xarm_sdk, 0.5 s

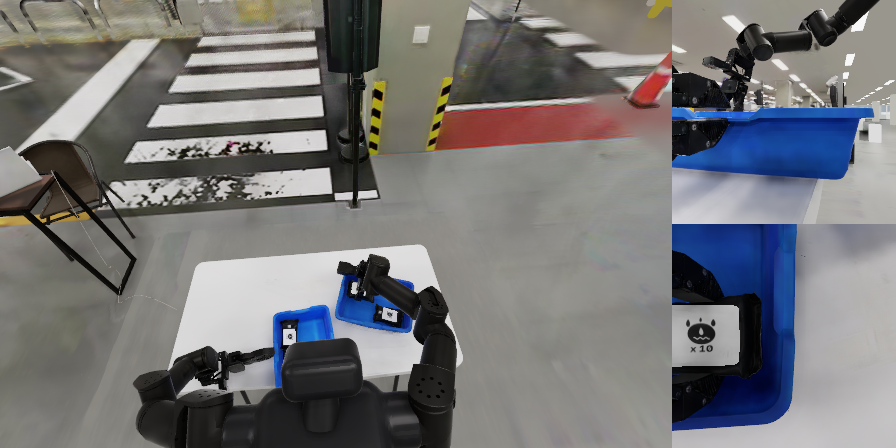R 568 -156 37, 15 16 -98, 96 -27 10, 63. L 314 209 75, 20 -98 0, 0 0 -100, 11. Camera -94 -43 1268, 66 -2 -75, -6 -100 -2
right.set_servo_cartesian([568.0, -156.3, 37.1, 174.1, -11.3, 75.6])
right.set_gripper_position(514)
left.set_servo_cartesian([313.7, 209.4, 75.1, -89.8, 0.1, -168.4])
left.set_gripper_position(86)

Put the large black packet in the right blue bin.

right.set_servo_cartesian([568.2, -157.0, 24.5, 173.9, -10.7, 75.6])
right.set_gripper_position(617)
left.set_servo_cartesian([313.7, 209.3, 74.9, -89.9, 0.0, -168.4])
left.set_gripper_position(0)
